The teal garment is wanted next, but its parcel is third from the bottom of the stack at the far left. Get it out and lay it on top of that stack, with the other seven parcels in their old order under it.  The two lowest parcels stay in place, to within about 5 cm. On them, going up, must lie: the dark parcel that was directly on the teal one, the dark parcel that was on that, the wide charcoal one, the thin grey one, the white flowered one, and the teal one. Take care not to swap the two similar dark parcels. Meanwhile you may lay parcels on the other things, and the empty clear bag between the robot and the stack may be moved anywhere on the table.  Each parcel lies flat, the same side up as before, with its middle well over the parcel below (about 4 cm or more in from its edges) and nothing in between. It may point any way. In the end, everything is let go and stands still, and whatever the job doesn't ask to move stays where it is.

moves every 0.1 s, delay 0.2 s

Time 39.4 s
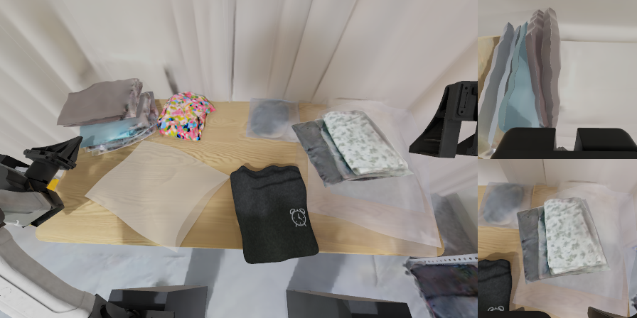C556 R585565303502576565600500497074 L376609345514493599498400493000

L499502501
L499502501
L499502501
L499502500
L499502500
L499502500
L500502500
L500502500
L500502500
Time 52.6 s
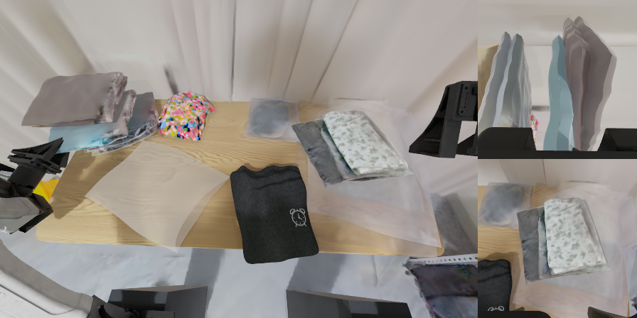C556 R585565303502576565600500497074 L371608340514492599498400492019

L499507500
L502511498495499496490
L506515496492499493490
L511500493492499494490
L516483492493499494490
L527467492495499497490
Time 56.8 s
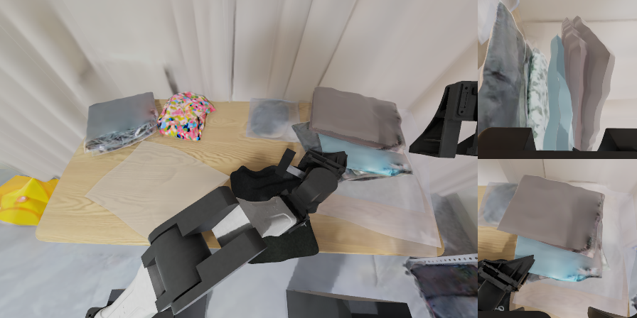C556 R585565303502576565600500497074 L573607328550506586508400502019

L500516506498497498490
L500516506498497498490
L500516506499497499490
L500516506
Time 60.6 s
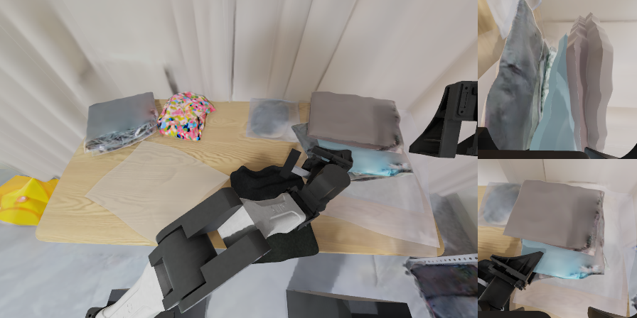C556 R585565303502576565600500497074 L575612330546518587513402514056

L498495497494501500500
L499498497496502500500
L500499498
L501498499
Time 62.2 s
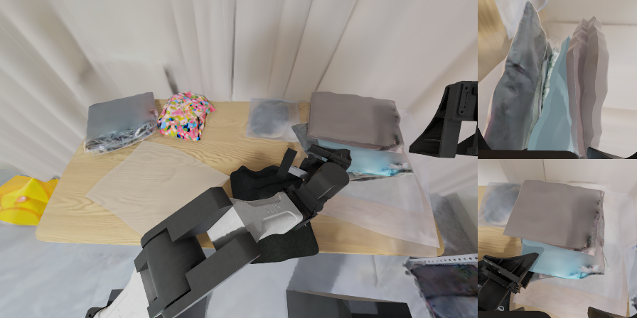C556 R585565303502576565600500497074 L570610327547522586512403519064

L477503469502503501500
L471503475504508501500
L462498489506515500500
L457493500508522499500
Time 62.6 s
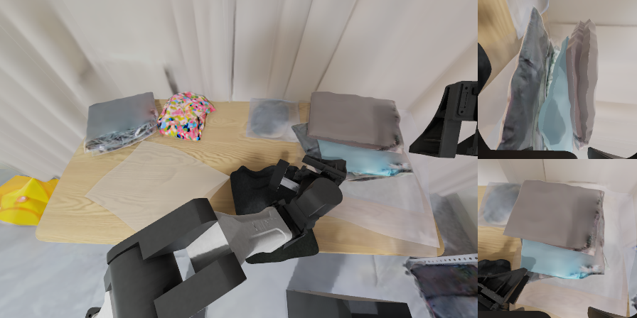C556 R585565303502576565600500497074 L563608316549521584511402518064

L457502515507528498505
L461513521505533498505
L478518527502536498505
L491523529500537499500
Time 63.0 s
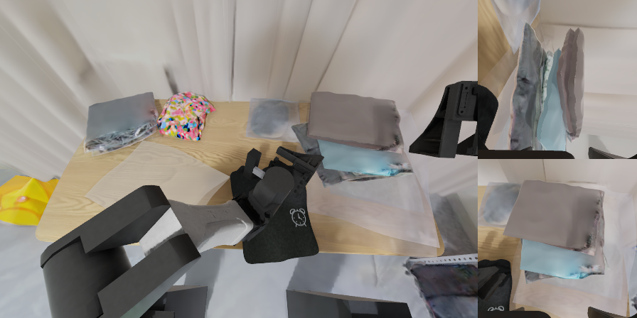C556 R585565303502576565600500497074 L549604322562515577509401512067

L503529530499537500500
L505533529498536500500
L505527515498530502500
L505520504498524503500
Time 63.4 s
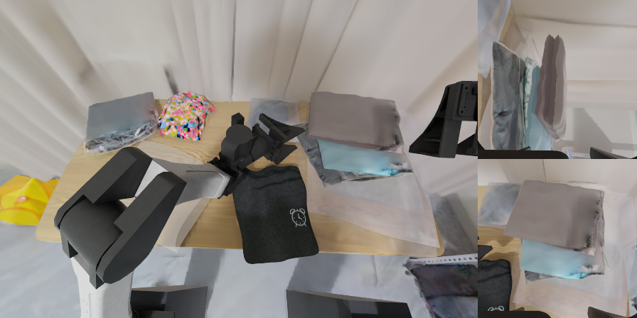C556 R585565303502576565600500497074 L541598341584502555502400501069

L507524492496517504500
L509529491495511505500
L508540493493507506500
L507544497492504506500
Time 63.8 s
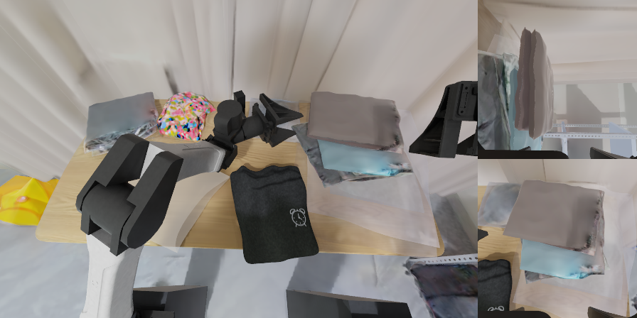C556 R585565303502576565600500497074 L540592344591498541499400496069

L507543499492502506500
L507542500492502506500
L506540501493501506500
L505530500494501504500
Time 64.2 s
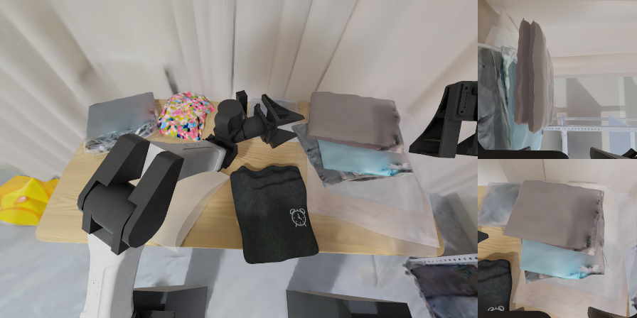C556 R585565303502576565600500497074 L540594342593499537500400497069

L504516499497500502500
L503502498
L503495499
L501494500
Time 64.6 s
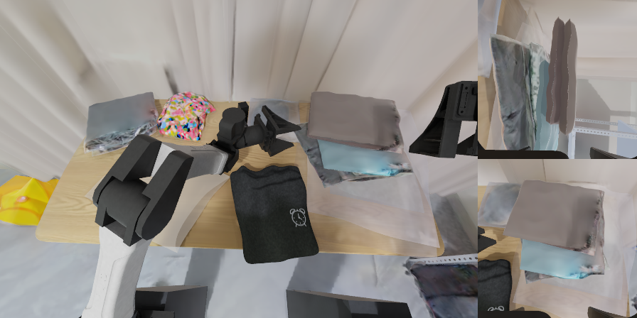C556 R585565303502576565600500497074 L541604342593507536505400505069

L500494502
L499494502
L499494502
L499495502
L499495502
L499495502
L499495501
L499496501
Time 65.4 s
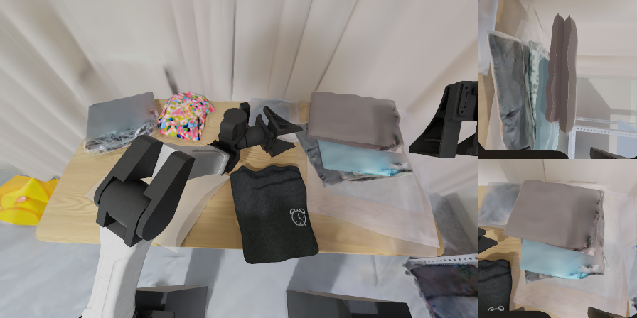C556 R585565303502576565600500497074 L542604342593506536505400505069

L499497501
L499498501
L499498501
hold
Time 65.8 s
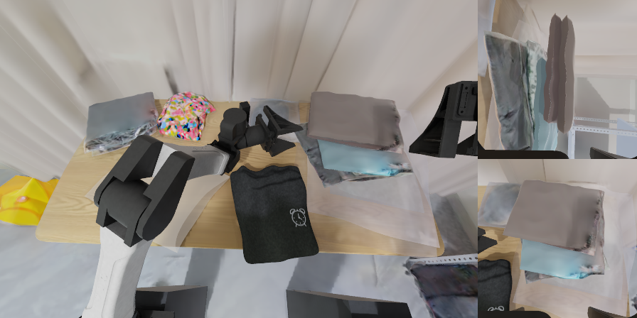C556 R585565303502576565600500497074 L542604342593505536504400503069

hold
L505501499500502500500
L510503498499503501500
L512505500499504501500
L514513499497504502500
L515524501495503503500
L515533502493502505500
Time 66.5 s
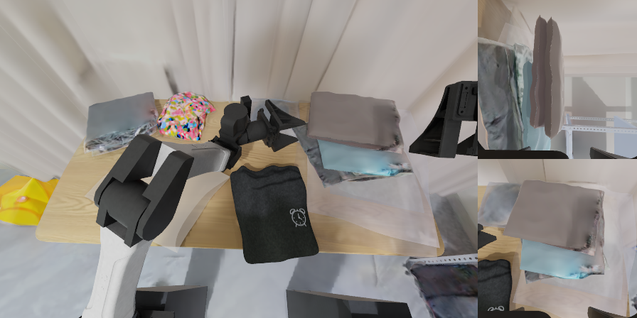C556 R585565303502576565600500497074 L544597344594500535501400498069

L515534505492500505500
L515531506492498505500
L515527506492498505500
L515525505493498505500
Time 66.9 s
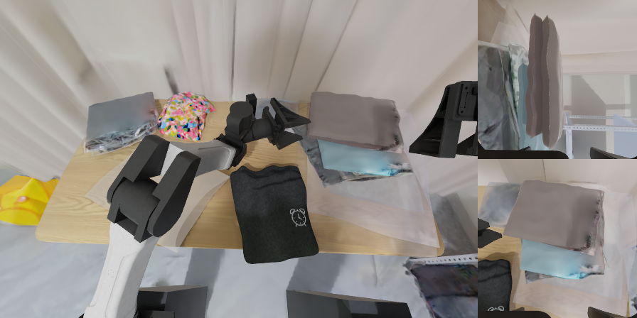C556 R585565303502576565600500497074 L547599345594500534501400498069

L515526504493499505500
L515528502492500505500
L516531502492501505500
L518531501492501505500
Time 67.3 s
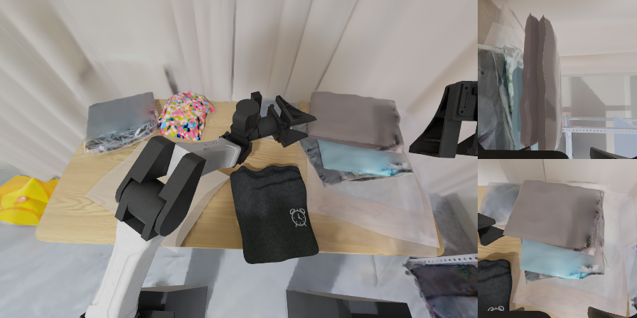C556 R585565303502576565600500497074 L551598347594500535501400497069

L518530501492501505500
L518531501491501506500
L516529503492501505500
L514527504493500505500
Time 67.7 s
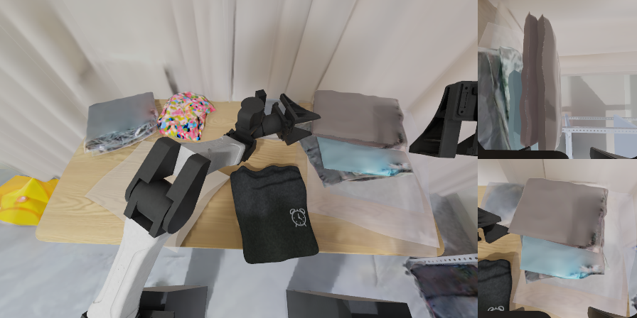C556 R585565303502576565600500497074 L554598348594499533500400497069

L510527502493500505500
L507528500493500505500
L506528499493499505500
L506528499493499505500
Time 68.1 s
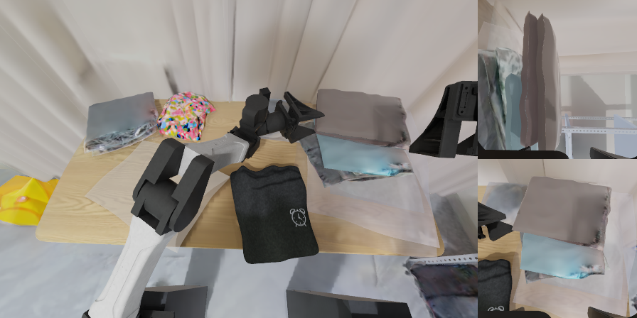C556 R585565303502576565600500497074 L556598350594499533500400497069

L506528499493499505500
L506528499493500505500
L506527499494500504500
L505524498494500504500
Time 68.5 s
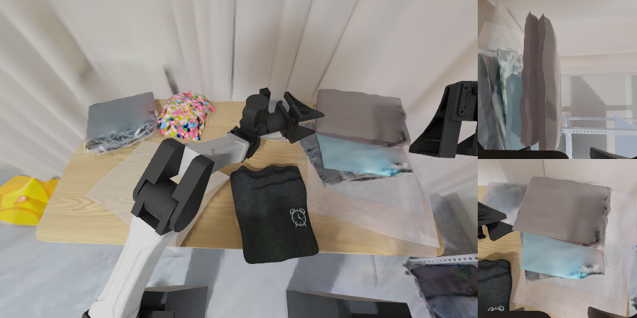C556 R585565303502576565600500497074 L557599350594500533501400498069

L503517497496500503500
L500505498
L496495502
L494492504
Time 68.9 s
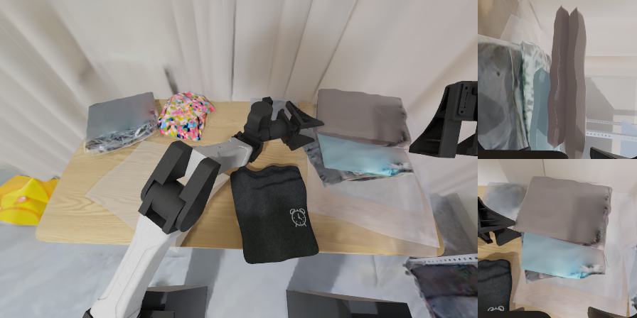C556 R585565303502576565600500497074 L559606348594507532506400505069

L495493503
L496493502
L496493502
L496493502
L496493502
L497493502
L497493501
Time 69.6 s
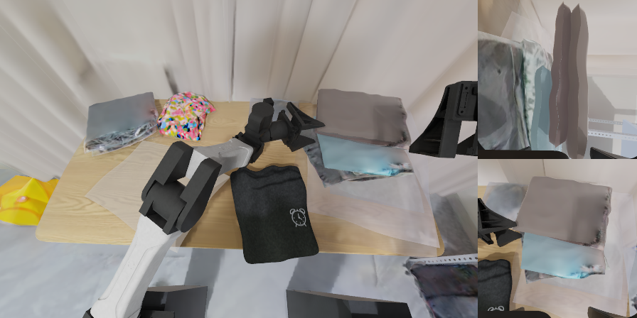C556 R585565303502576565600500497074 L559607348594507532506400504069

L498493501
L500493499
L501493499
L501493499
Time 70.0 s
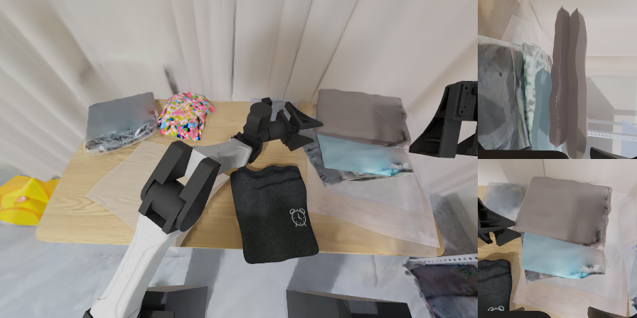C556 R585565303502576565600500497074 L558607349594506533505400504069

L501493499
L501494499
L502493499
L503493500
L505493500
L506493501
L506494501
L506494501
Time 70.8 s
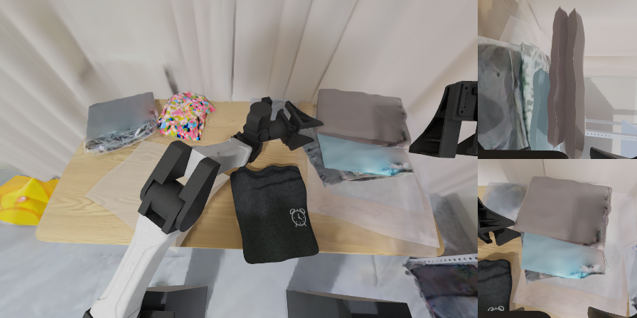C556 R585565303502576565600500497074 L558606349594506533505400503069

L505496500
L505498500
L505498500
L504499500
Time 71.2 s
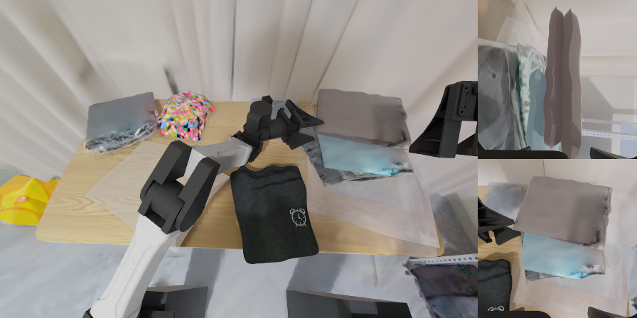C556 R585565303502576565600500497074 L559605349594505533504400502069

L503502501
L502506500
L501506500
L501506500
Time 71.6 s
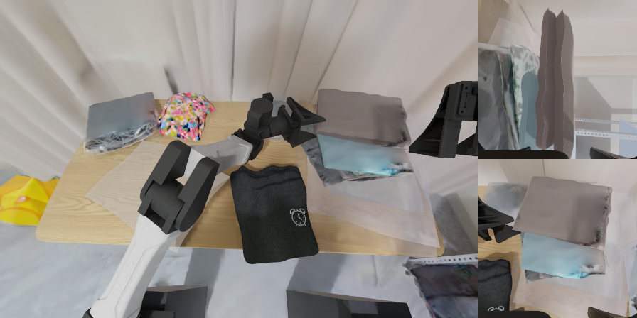C556 R585565303502576565600500497074 L559603350594504533504400501069

L501506500
L501505500
L501504500
L501504500
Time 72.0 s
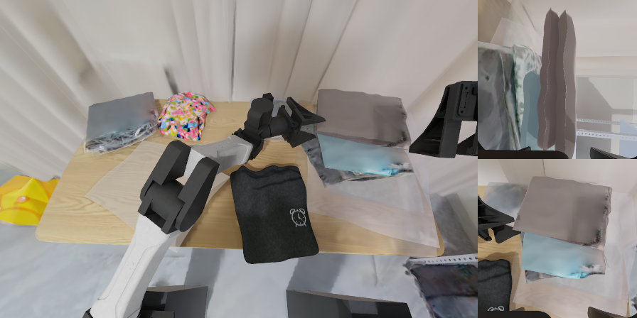C556 R585565303502576565600500497074 L559603350594505533504400502069

L501504500
L501504499
L501504499
L501504499
L501504499
L501504500
L500504500
L500504500
L500504500
L500504500
L500503500
L500504500499500500467
L500503500499500500467
L500503500499500500479
L500500500500500500495
L500500500500500500495
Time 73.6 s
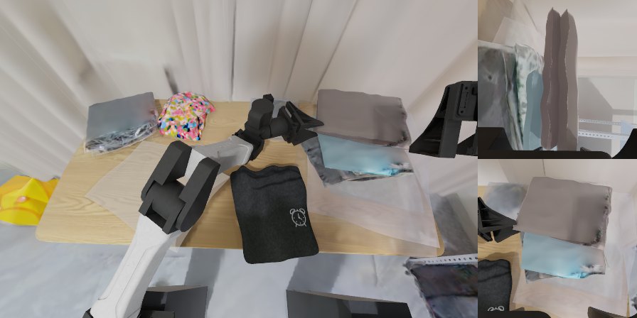C556 R585565303502576565600500497074 L559604350594505533505400503042

L500500500500500500495
L500500500500500500460
hold
L500500500500500500460
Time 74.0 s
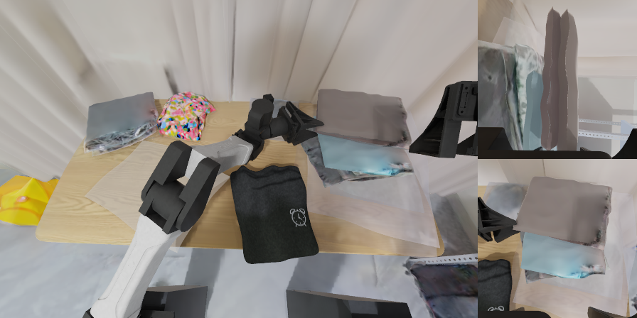C556 R585565303502576565600500497074 L559604350594505533505400503040

L499500500500500500460
L499500500500500500460
L495493498500501501490
L490487496500502502490
L486484494501503502490
L483481492502503501490
L481475490504503499490
L478471490507503497490
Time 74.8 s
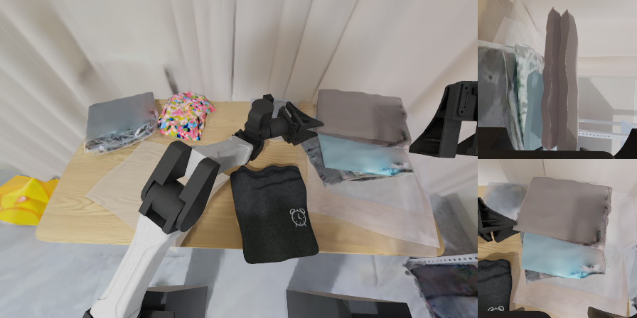C556 R585565303502576565600500497074 L559604349594506533505400503040

L477471491507504497490
L476471491507504497490
L476471491506504498490
L477470490506503498490
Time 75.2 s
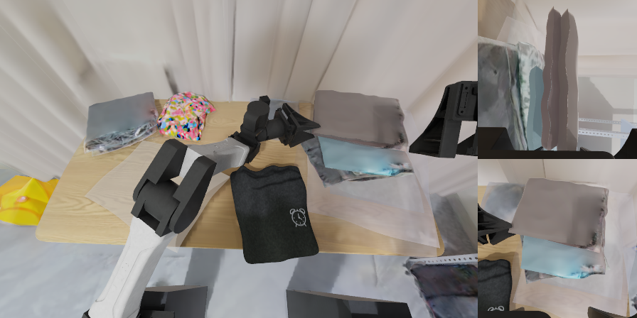C556 R585565303502576565600500497074 L556604348594505533505400502040

L478470491506503498490
L479471491506503498490
L488480496504502497490
L496489500503501496490
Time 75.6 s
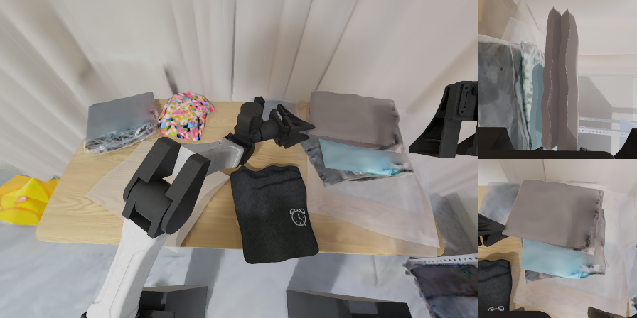C556 R585565303502576565600500497074 L552604346594506533505400503040

L500492501503500496490
L501494502503500495490
L500498502501500497507
L498501502499500500500
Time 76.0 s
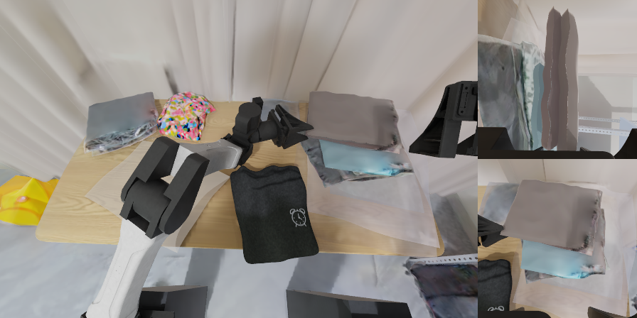C556 R585565303502576565600500497074 L551604346594505533504400502040

L498499502499500501534
L498499502499500501534
L498499502499500501522
L498499502
